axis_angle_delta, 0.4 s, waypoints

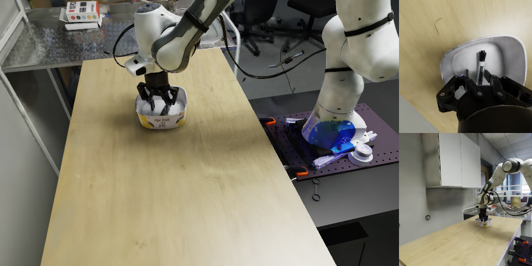R 546 -178 27, 1 0 -100, -91 42 -1, 52. Camera 568 590 639, -15 -70 -70, -98 21 0

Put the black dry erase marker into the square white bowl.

position: -0.5 0.1 10.0; rotation: 0.08 0.93 -0.36 0.7; gripper: 8.8
